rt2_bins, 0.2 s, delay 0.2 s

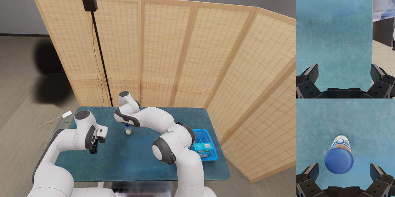R 559 139 187, -2 -2 -100, 17 -99 2, 85. L 297 292 298, 0 0 -100, -100 0 0, 85. Camera -85 -13 1155, 69 0 -72, 3 -100 3

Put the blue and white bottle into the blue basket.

0 128 128 128 128 128 128 0 128 128 128 128 128 128 0
